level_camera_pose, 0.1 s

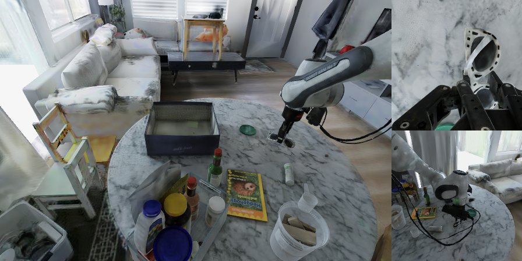R 406 522 645, -1 100 -1, -63 -1 -77, 29. Camera 586, 3 61 79, 100 -5 0
R602630411499600499437499423029

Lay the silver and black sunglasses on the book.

R596628399500600499431499428000
